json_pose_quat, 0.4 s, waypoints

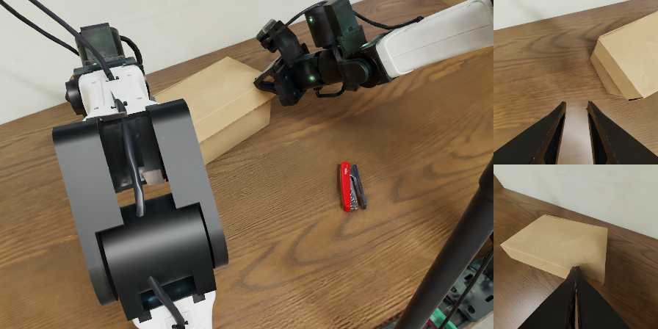R 475 -96 138, 71 44 -55, 52 -86 -1, 0. L 459 162 143, 51 -14 -85, -26 -97 0, 32. Camera -93 260 694, 56 -32 -76, -50 -87 0
{"right": {"position": [0.475, -0.096, 0.138], "rotation": [0.133, -0.849, -0.233, -0.455], "gripper": 0.000}, "left": {"position": [0.459, 0.162, 0.143], "rotation": [0.038, 0.953, -0.125, 0.273], "gripper": 0.032}}

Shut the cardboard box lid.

{"right": {"position": [0.473, -0.098, 0.108], "rotation": [0.125, -0.858, -0.228, -0.443]}, "left": {"rotation": [0.037, 0.953, -0.126, 0.273]}}
